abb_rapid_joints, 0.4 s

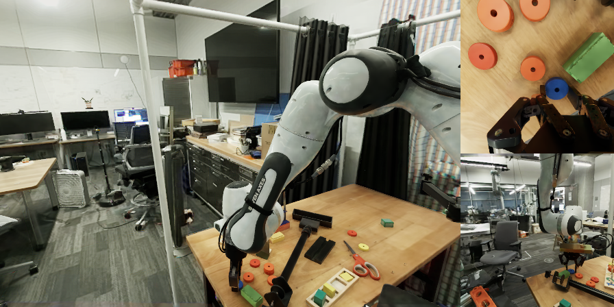R joints -8 42 9 -119 -13 161 -25, 565 24 14, 0 0 -100, -58 82 0, 37. Camera 142 460 603, 69 -68 -24, -71 -71 -2
MoveAbsJ [-8.2,41.6,8.9,-119.5,-13.3,160.9,-24.7], vmax, fine, tool0;
g_MoveTo 36.7;

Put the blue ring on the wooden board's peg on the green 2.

MoveAbsJ [-8.2,41.5,8.9,-119.3,-13.3,160.2,-24.7], vmax, fine, tool0;
g_MoveTo 0.0;
